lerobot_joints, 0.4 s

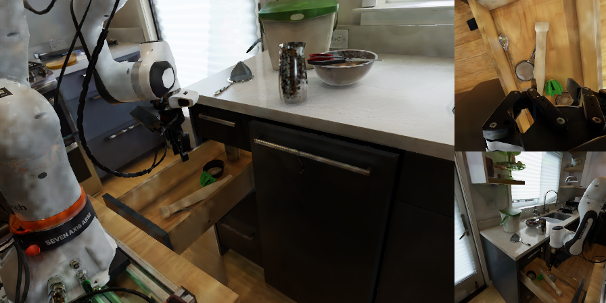R joints -3 13 18 -152 -16 164 44, 393 128 -117, -1 -1 -100, 25 97 -1, 54. Camera -87 -564 360, 61 61 -51, 65 -75 -13
{"j1.pos": -3.0, "j2.pos": 12.9, "j3.pos": 17.9, "j4.pos": -151.9, "j5.pos": -16.3, "j6.pos": 163.7, "j7.pos": 44.0, "grip.pos": 61}

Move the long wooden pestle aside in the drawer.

{"j1.pos": 3.7, "j2.pos": 19.9, "j3.pos": 9.5, "j4.pos": -151.5, "j5.pos": -23.3, "j6.pos": 171.5, "j7.pos": 52.1, "grip.pos": 61}
